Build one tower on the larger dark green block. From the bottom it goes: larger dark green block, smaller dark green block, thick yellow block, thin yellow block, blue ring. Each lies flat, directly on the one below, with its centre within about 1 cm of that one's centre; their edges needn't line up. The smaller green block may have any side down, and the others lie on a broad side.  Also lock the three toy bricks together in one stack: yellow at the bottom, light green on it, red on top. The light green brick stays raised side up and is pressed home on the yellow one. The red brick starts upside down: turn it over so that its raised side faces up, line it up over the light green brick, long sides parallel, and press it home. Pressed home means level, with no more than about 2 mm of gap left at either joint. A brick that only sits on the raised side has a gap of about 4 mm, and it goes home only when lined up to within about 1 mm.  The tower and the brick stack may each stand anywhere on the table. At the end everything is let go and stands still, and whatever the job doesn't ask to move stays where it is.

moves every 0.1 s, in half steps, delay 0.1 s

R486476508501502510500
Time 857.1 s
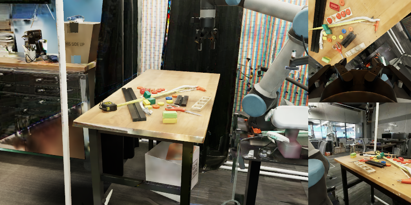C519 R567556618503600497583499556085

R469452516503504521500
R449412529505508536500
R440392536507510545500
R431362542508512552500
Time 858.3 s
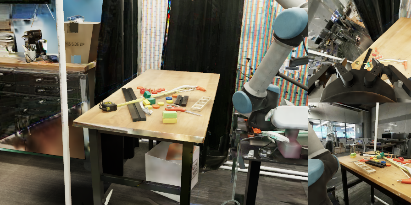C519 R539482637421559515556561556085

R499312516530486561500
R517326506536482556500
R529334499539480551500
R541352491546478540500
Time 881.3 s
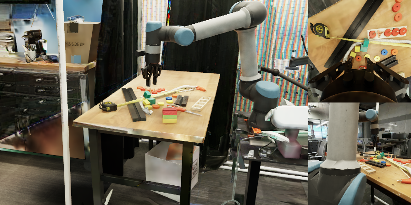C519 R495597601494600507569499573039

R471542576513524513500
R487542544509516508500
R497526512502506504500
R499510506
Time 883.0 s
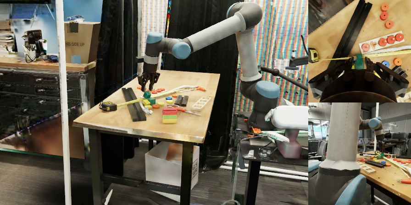C519 R489610614487598518579500561039

R501534498
R501520498
R501514498
R501508498500498500461
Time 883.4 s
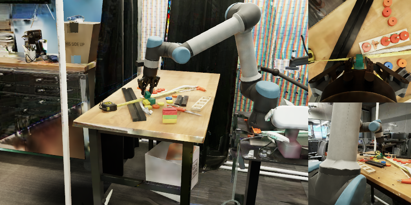C519 R489615614486597518579500561039

R501508498500498500461
R501506498500498500461
R501502498500500500477
R502488497494500494478
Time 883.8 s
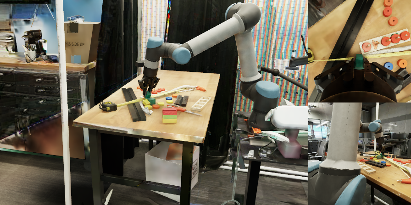C519 R489615614486597517579500562022

R502474497488500490478
R508462486472500477490
R517462477458500469490
R520478468456500465490
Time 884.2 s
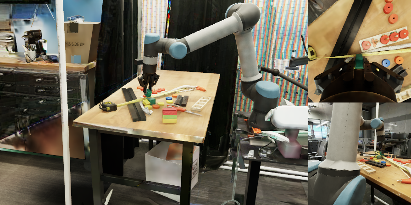C519 R491611613495600507579499562022

R520496468460500470490
R513514480475500480490
R505518492485500490490
R497512501
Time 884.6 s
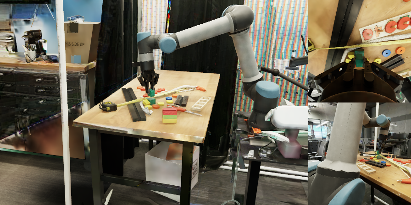C519 R494611607513598485579499562022

R497504501
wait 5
R496504502498500499490
R496512502
R498514503
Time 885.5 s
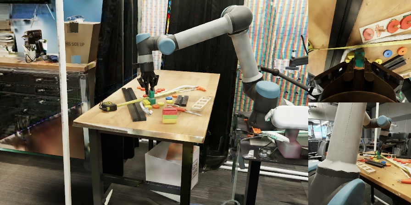C519 R494613608514598483578500562022

R499512502
R500506500499500497515
R500506500499500497515
R502484501501498498515
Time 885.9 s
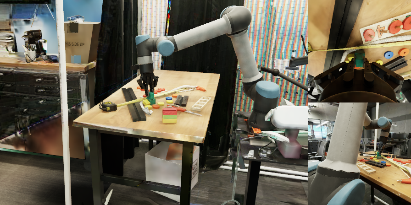C519 R494614608514597483578500562025

R502466501503494499509
R502458497511462497500
R502464489519430496500
R501478479528400496500
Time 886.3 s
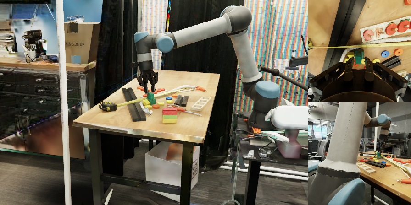C519 R494610608518598488570496571037

R502488475532394499500
R499496471533390504500
R501496472532390509500
R499500471530392516500
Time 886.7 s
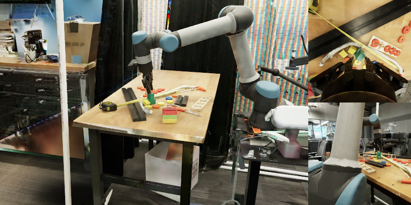C519 R494608604515597519512479597037

R500500469529390521500
R497502467523398524505
R498504466520402524505
R495510478512430519505
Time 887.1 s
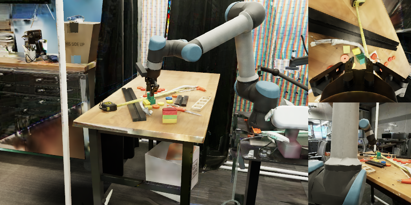C519 R494609599484592536455461580039

R496514488508450514500
R495510497503480507500
R499504497501490503500
R501496498
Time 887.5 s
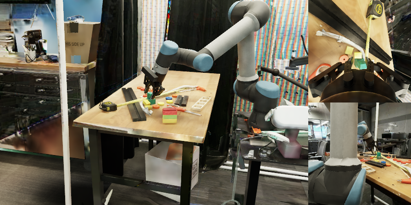C519 R493611597467588533438453563042

R501496498
hold
hold
hold
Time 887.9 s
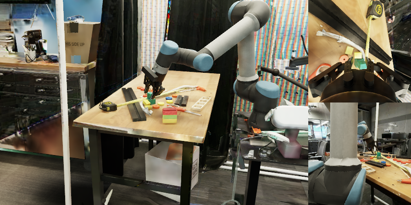C519 R493611596466589532438453563042

hold
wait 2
R495518504
R490536508
R486550515
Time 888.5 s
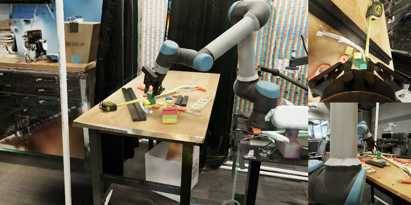C519 R492612597466588532438453563042

R485550517
R488542516
R490534512
R496520507
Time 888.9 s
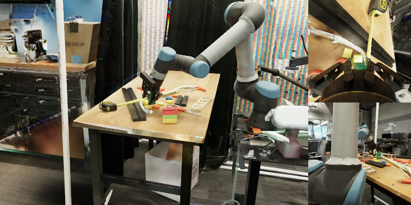C519 R490619599466588532438453563042

R499512506
R501508503499500497460
R501506503499500497460
R502506501501500498460
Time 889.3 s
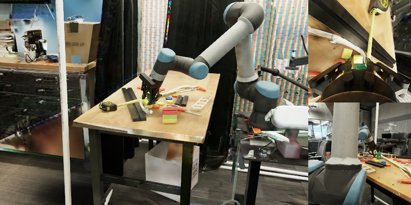C519 R489621599466588532437453563035

R501504503500500500470
R508484495499500497470
R515466488496500495470
R529422480485500483490
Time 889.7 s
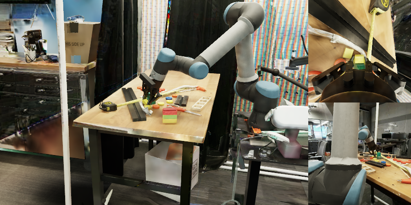C519 R490619599467589532437454563030

R535392475472500473490
R528378508462500462490
R516388543460500458490
R498456563465500466490
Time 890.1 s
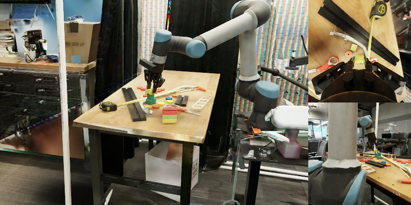C519 R496602598484597516431477568030

R490518553474502474490
R491556530485502486490
R493542515493500493490
R497522501
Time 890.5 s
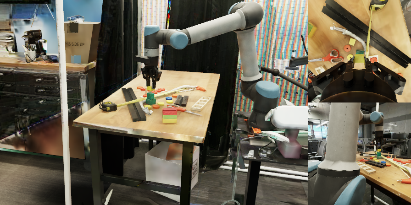C519 R495603606499600501429498571030

R497510501
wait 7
R498504503499500497490
R497508508
R499512506
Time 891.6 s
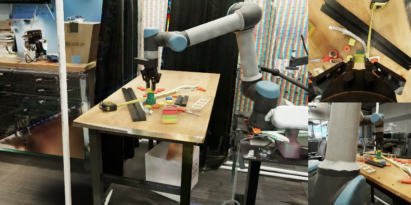C519 R495606606500600501429500570030

R500510504
R502508501501500498515
R502504501501500498515
R503482499501502498515
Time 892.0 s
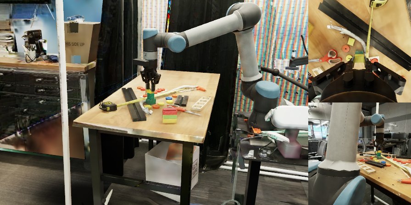C519 R495607607501600501429500570033

R501460498500502500509
R495456459500520500500
R488466417499534502500
R486512394501550503493
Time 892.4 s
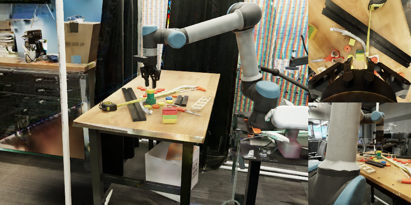C519 R494602604502600501434501575045

R487554400501552503493
R493574436499538502493
R497564467499522502500
R501536494
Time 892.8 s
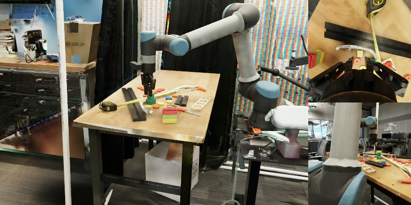C519 R492609589500600500457500590037

R502518497
R502504497
R502504497
hold
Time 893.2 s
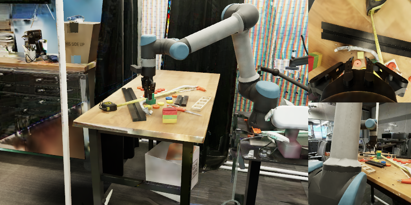C519 R492612588500600500459500591037

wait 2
R500512507
R500524514500498500500
R501538513
R500544507500496500500
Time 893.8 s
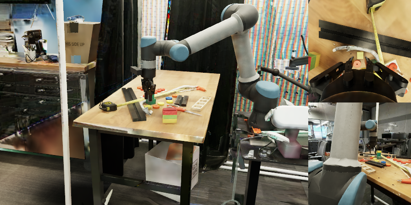C519 R492615589500600500458500591037

R500540504
R500534504
R501524503
R501522503
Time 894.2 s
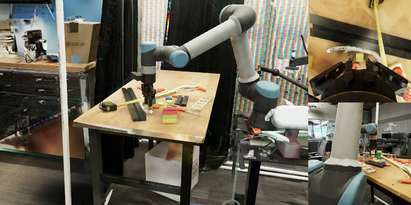C519 R492622589500600500457500590037

R501512503
R501506503
R499500502500502500463
R499500502500502500463
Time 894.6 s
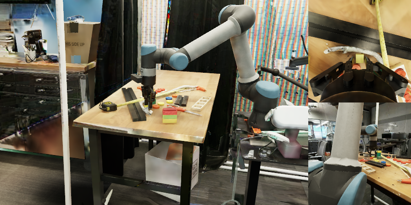C519 R492624590500600500457500590036

R499498502500500500464
R499496502500500500475
R499480502500500500475
R499462502500502500475
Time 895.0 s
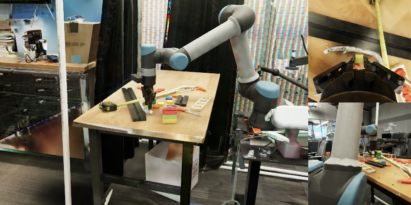C519 R492624590500600500457500590025

R500424504
R499398509
R501370524
R503362540
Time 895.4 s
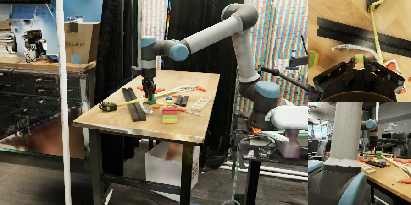C519 R493612591501600500457500590025

R510390567
R513426584
R513488574
R508520552
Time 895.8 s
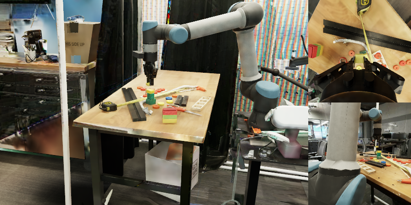C519 R495596602501600500457500590025

R502538523
R500530512
R499514502
R501506503
